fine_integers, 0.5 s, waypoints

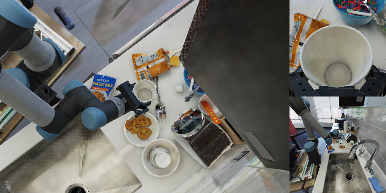R 367 285 295, 18 68 -71, 97 -26 -1, 77. Camera 516 120 1660, -10 12 -99, 77 64 0
36672,28494,29518,-20170,-15449,-8234,7699

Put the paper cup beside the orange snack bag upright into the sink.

42258,12507,28880,-22592,-13115,-9065,7700
